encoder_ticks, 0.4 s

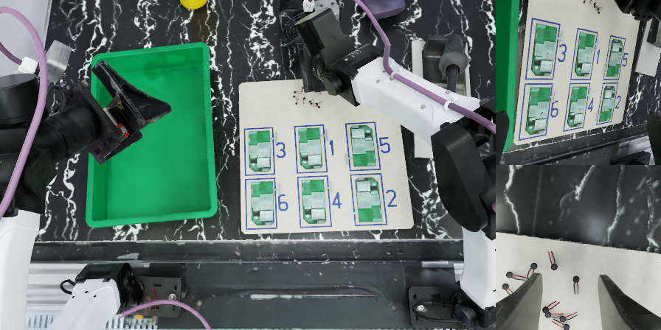R joints 33 122 88 -20 12 18, 444 -49 47, 60 13 -79, 20 -98 -1, 34. L joints 4 56 60 -47 28 -36, 258 227 257, 68 -42 -61, 18 -70 69, 87. Camera 3 11 850, 29 9 -95, 4 -100 -8
2421,3439,3044,1824,2188,2253,34,2098,2690,2733,1510,2368,1639,87

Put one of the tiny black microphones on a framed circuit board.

2421,3449,3039,1828,2186,2254,15,2098,2690,2733,1510,2368,1639,88
